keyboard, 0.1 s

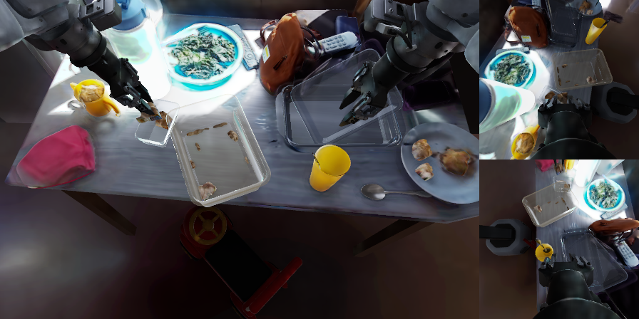R 207 517 363, -24 97 6, 14 -3 99, 42. L -203 558 415, 34 94 2, 20 -5 -98, 33. Camera 697, -1 89 45, 100 1 0

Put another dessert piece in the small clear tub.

R> a14 r1 s1 q2 L> a4 f12 w3 x3
